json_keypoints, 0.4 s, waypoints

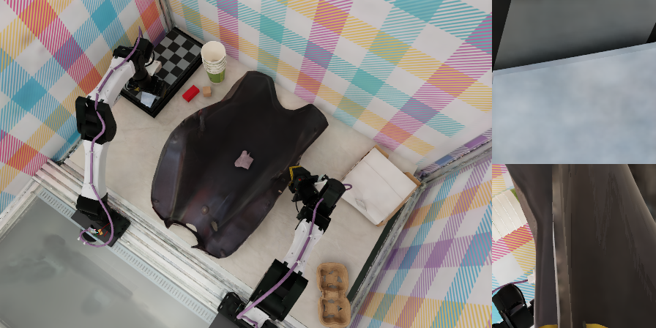R 462 -170 165, 46 79 -41, -53 -13 -84, 8. L 464 450 56, 4 1 -100, 30 -95 0, 74. Camera 110 -223 1293, 24 16 -96, 55 -83 0
{"right": {"points": [407.6, -264.3, 214.1, 469.6, -167.8, 176.2, 454.9, -171.4, 153.1]}, "left": {"points": [458.5, 448.4, 175.7, 477.7, 405.0, 55.9, 449.5, 494.5, 55.7]}}

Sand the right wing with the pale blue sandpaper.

{"right": {"points": [407.8, -264.7, 214.1, 467.5, -168.6, 173.0, 457.0, -171.3, 156.2]}, "left": {"points": [457.8, 448.0, 173.8, 470.4, 422.8, 54.0, 453.5, 474.5, 53.7]}}
